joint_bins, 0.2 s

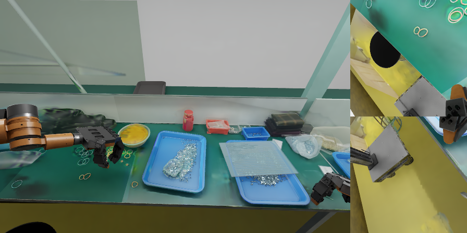R joints 71 -45 45 107 -37 -87 -51, 459 -630 841, -15 40 -90, -23 88 43, 104, tips -95 -61 159, -144 -169 143, -121 -191 139, -38 -90 42, -19 -109 34. L joints -134 -22 -31 105 -36 -18 136, 580 299 935, -40 4 -92, 91 -8 -40, 48, tips -96 74 149, -102 123 152, -77 141 150, -38 91 41, -19 109 34. Torso joints 583. Base. Camera 93 2 1553, 81 0 -59, 0 -100 0

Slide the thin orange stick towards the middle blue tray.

134 118 126 129 130 114 123 177 128 128 128 128 128 128 128 129 127 128 128 128 128 128 128 128 128 128 128 128 128 128 80 128 128 128 128 128 128 128 128 128 128 128 128 128 128 128 128 128 128 128
